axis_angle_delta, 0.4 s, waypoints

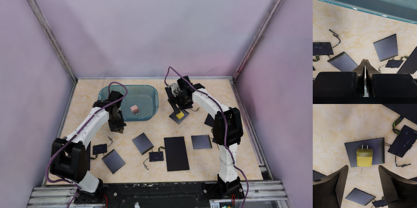R 439 -134 74, 30 22 -93, 59 -80 0, 69. L 289 199 111, 22 -8 -97, 24 -96 13, 0. Camera -127 43 949, 57 -3 -82, -3 -100 2

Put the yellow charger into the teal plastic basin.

right position: -0.6 -0.4 -5.1; rotation: 0.19 -0.01 -0.98 2.5; gripper: 7.0
left position: 0.0 0.0 0.0
